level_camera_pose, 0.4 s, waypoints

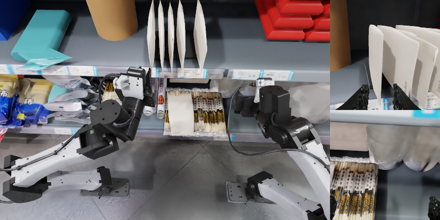R 300 612 413, 1 55 84, 100 0 -1, 90. L -63 434 384, 23 -12 97, 97 -1 -24, 27. Camera 915, -1 86 51, 100 1 0
R575653353501555584600500499090 L484609346523488597597499476027

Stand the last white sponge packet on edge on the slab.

R569657351503547588598480507084 L470617344520507598598504480038
